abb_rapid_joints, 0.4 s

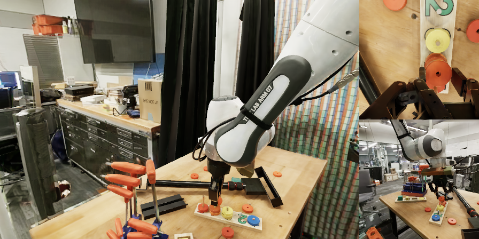R joints -5 0 1 -149 -9 154 -20, 456 -41 69, 6 -8 -99, -38 92 -10, 36. Camera 132 450 497, 68 -68 -26, -71 -71 -1
MoveAbsJ [-5.1,-0.2,0.7,-149.3,-8.8,153.8,-20.0], vmax, fine, tool0;
g_MoveTo 35.6;

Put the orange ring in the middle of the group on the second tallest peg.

MoveAbsJ [-5.1,0.4,0.7,-149.2,-9.0,154.5,-20.2], vmax, fine, tool0;
g_MoveTo 0.0;
